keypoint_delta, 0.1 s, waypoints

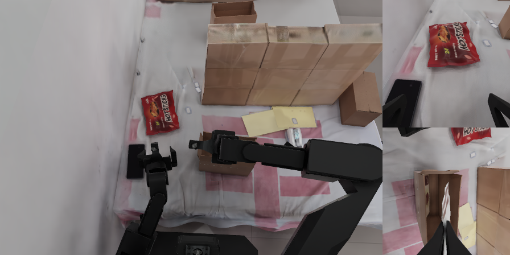R 87 876 349, -14 89 43, 10 -42 90, 2. L -132 1067 402, -10 50 86, 99 0 12, 99. Camera 1188, 0 90 43, 100 0 0

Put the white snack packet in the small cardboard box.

R505543552498508471497516464 L499500500506500499497500501
